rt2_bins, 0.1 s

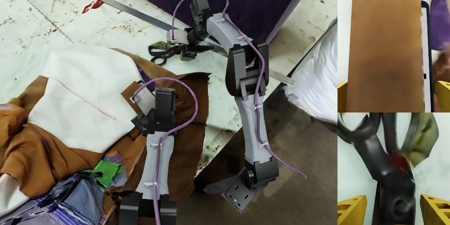R 524 -437 19, 43 24 -87, 76 -63 20, 57. L 412 -157 44, 64 -17 -75, -9 -98 15, 92. Camera 152 3 759, 26 -26 -93, -71 -71 0

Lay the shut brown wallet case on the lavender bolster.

0 128 128 128 128 128 128 98 128 126 125 130 128 128 0
